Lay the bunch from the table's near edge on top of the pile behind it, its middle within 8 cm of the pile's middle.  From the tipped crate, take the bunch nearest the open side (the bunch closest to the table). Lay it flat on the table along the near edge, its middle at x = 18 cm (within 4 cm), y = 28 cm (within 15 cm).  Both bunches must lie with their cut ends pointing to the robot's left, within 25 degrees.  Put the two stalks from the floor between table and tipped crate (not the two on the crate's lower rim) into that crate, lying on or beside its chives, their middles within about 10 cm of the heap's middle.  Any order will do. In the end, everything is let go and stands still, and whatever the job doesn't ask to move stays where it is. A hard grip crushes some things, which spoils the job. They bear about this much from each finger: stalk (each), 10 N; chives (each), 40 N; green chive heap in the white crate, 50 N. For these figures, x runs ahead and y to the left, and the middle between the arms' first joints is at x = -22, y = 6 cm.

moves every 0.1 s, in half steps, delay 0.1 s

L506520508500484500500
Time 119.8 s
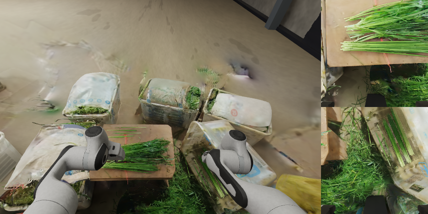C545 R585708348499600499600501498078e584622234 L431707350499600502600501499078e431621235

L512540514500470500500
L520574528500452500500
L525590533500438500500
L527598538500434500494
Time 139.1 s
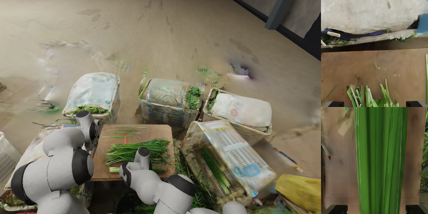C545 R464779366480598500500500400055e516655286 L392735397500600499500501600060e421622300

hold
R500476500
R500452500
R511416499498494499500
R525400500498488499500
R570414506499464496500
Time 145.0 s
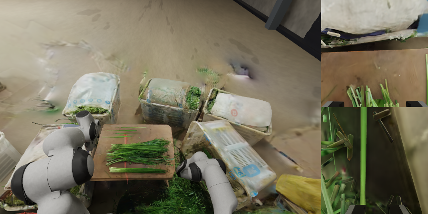C545 R576867396499600500599501515020e572718345 L392735397500600499500501600060e421622300

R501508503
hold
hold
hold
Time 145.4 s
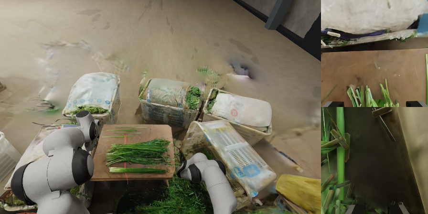C545 R576869396500600500599501515020e572721344 L392735397500600499500501600060e421622300

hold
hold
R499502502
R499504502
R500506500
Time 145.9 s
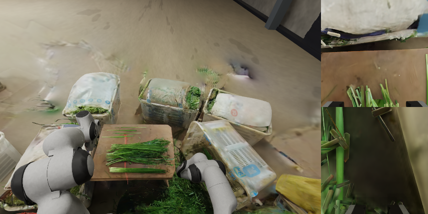C545 R576869396500600499599501515020e572721344 L392735397500600499500501600060e421622300

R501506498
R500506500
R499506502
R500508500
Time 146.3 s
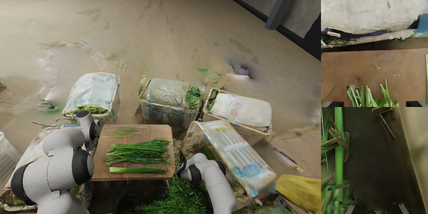C545 R576870396500600499599501515020e572721344 L392735397500600499500501600060e421622300

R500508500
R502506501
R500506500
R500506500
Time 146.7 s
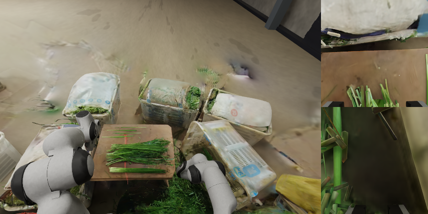C545 R576871396500600499599500515020e572722344 L392735397500600499500501600060e421622300

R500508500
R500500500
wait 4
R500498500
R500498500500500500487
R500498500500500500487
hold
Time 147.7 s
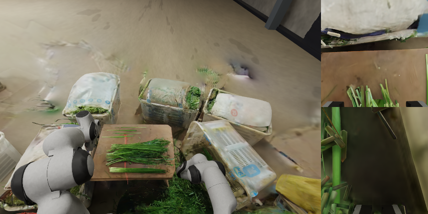C545 R576871396500600499599500515005e572722344 L392735397500600499500501600060e421622300

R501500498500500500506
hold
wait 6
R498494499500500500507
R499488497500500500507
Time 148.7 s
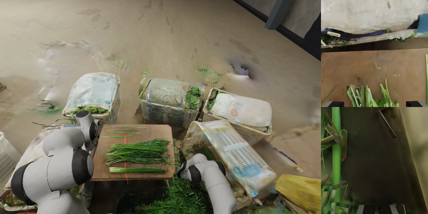C545 R576870396500600499599500515005e572722344 L392735397500600499500501600060e421622300

R501480498500500500510
R501480496500500500506
R501482496500500500508
R499486496500500500505
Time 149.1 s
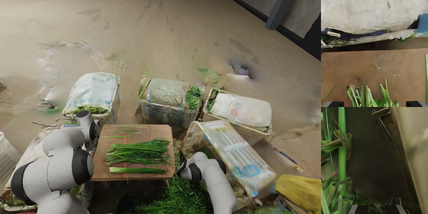C545 R576867396500600499599500515016e572718345 L392735397500600499500501600060e421622300

R501494498
hold
hold
hold
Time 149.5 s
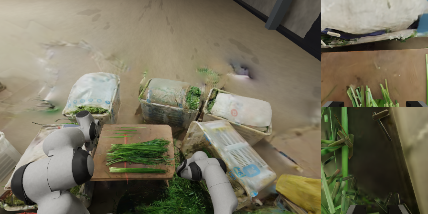C545 R576866395500600499599500515019e572716346 L392735397500600499500501600060e421622300

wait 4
R500498494e499496502
R499492472499502496500e501482504
R492482447500502494500e503464509
R480470426e506448513
R469462421e511446512
R468464431501500504500e511452510
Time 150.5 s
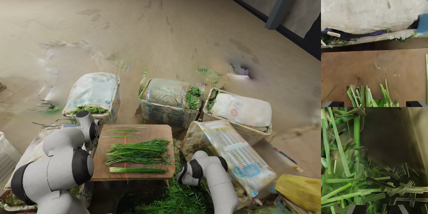C545 R573862384503600500599497514019e572711347 L392735397500600499500501600060e421622300

R476474452e509468505
R492488480e506486502
R499496497
R504498501
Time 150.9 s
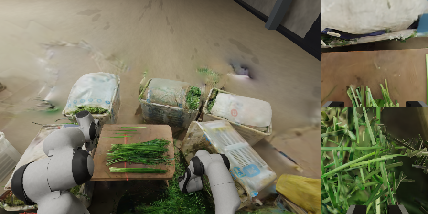C545 R569858376501600500599499514019e573705348 L392735397500600499500501600060e421622300

hold
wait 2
R501510490499500502500
R504522482
R506532483
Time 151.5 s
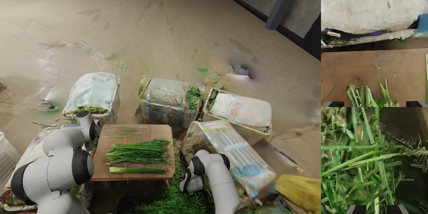C545 R570859375500600500599500514019e573706348 L392735397500600499500501600060e421622300

R502534492499500502500
R499530502
R499528504
R501528503
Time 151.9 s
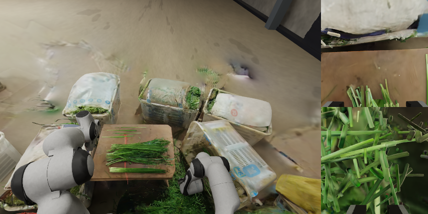C545 R570865374500600499599500514019e575712347 L392735397500600499500501600060e421622300

R500528500
R500516500
R499506502
hold
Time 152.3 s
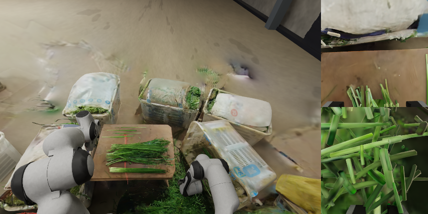C545 R570870373500600499599500514019e575716346 L392735397500600499500501600060e421622300

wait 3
R502502501
hold
R500504500
R500506500
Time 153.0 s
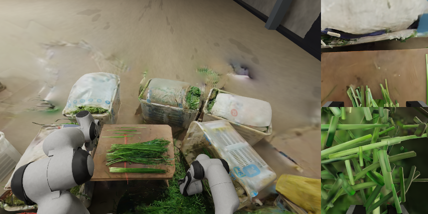C545 R570870374499600499599501514019e575716346 L392735397500600499500501600060e421622300

R500506500
R502506501
R503506499
R502506501
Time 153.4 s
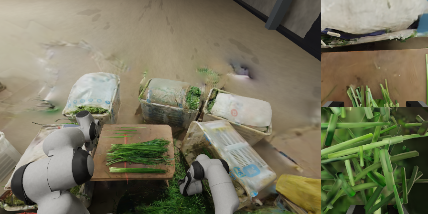C545 R570870374499600499599501514019e575717346 L392735397500600499500501600060e421622300

R502506501
R502506501
R500500500
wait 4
R500498500
R500498500500500500488
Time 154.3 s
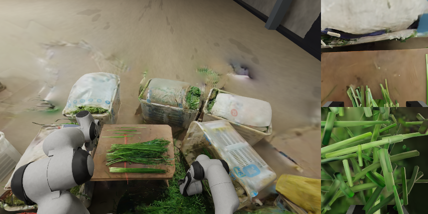C545 R570871374499600499599501514019e576718346 L392735397500600499500501600060e421622300

R500498500500500500488
hold
hold
hold
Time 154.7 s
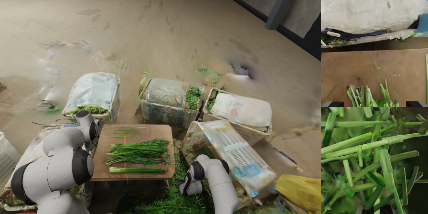C545 R570871374499600499599501514005e576717346 L392735397500600499500501600060e421622300

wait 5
R507476498
R516452495
R532430498499496497500
R544424502497490495500
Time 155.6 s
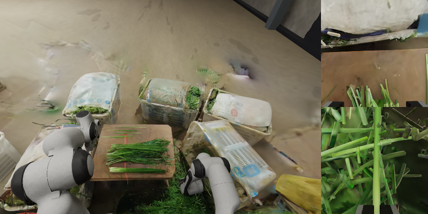C545 R572864373500600499599500515005e576711347 L392735397500600499500501600060e421622300

R560430515497482491500
R570434523496474486500
R587450524497474482500
R594460516498478480500
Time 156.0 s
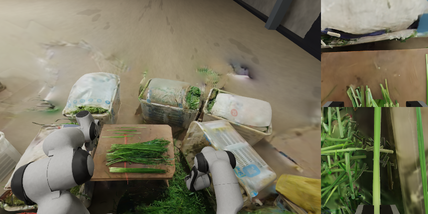C545 R586850377508600498595493529005e578697349 L392735397500600499500501600060e421622300

R600488503500488481500
R603504500502496482500
R605518494502498482500
R602522495504498482500
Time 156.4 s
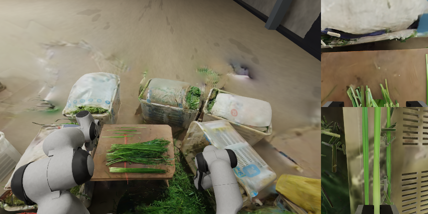C545 R607847378521598498591481536005e579696349 L392735397500600499500501600060e421622300

R598520496504500482500
R598518496504500482500
R577516498502500486500
R554514501503500490500
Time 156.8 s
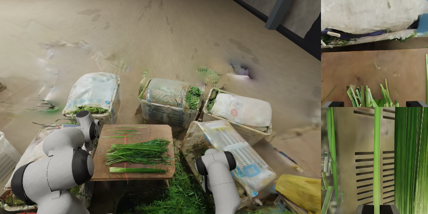C545 R628850376533594500588469536005e581704349 L392735397500600499500501600060e421622300

R523508501
R508504502
hold
hold
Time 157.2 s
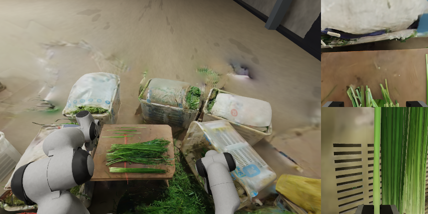C545 R633851376536593501587466535005e581707348 L392735397500600499500501600060e421622300

hold
hold
R500516500
R500530500
R499540502
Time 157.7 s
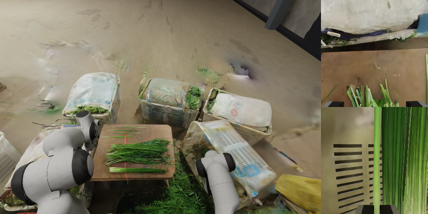C545 R633853376536593501587466536005e581709348 L392735397500600499500501600060e421622300

R501538503
R503532505
R501530503
R499518502500500500515
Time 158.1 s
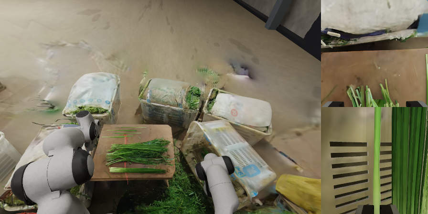C545 R633860376536593501587466536005e582716347 L392735397500600499500501600060e421622300

R500506500500500500515
R499498502500500500508
hold
hold
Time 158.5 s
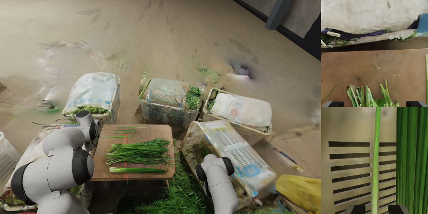C545 R633862376536593501587466536021e583718346 L392735397500600499500501600060e421622300

hold
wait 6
R495478496
R487454494
R454438491499500508500
